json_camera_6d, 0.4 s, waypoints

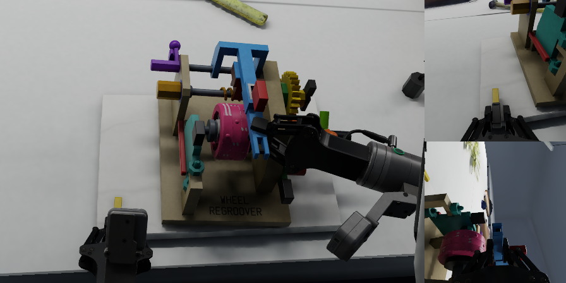R 56 -14 732, -95 -31 2, 18 -62 -76, 12. L -126 112 783, -9 -57 82, 98 10 18, 18. Camera 750, 19 -56 -81
{"right": {"position": [0.056, -0.014, 0.732], "rotation": [-0.251, 0.722, -0.644, 0.185, -0.617, -0.765], "gripper": 0.012}, "left": {"position": [-0.126, 0.112, 0.783], "rotation": [0.182, -0.819, -0.544, 0.979, 0.098, 0.180], "gripper": 0.018}}

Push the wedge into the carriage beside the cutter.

{"right": {"position": [0.056, -0.014, 0.731], "rotation": [-0.251, 0.723, -0.644, 0.186, -0.616, -0.765], "gripper": 0.000}, "left": {"position": [-0.127, 0.112, 0.783], "rotation": [0.178, -0.821, -0.542, 0.979, 0.093, 0.181], "gripper": 0.000}}
